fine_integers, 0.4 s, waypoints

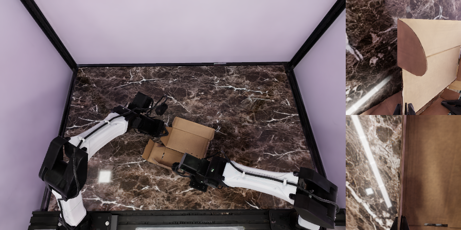R 163 -27 33, 6 18 -98, 94 -35 -1, 3. L 338 93 81, -4 -64 -77, -36 -70 61, 2. Camera 40 58 908, 42 0 -91, -1 -100 -1
16317,-2684,3320,-24796,-17206,-2359,263,33785,9314,8134,24005,-4699,1105,203

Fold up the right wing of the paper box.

16306,-2709,3299,-24795,-17207,-2358,168,33239,9284,7229,24101,-4687,924,34
